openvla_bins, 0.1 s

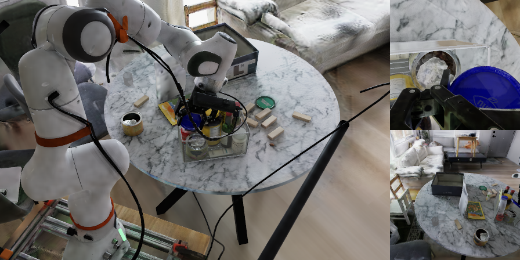R -19 -13 1258, -34 77 54, -93 -17 -34, 76. Camera 1058, -1 -70 -71

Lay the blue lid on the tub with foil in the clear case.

129 132 132 128 128 128 180
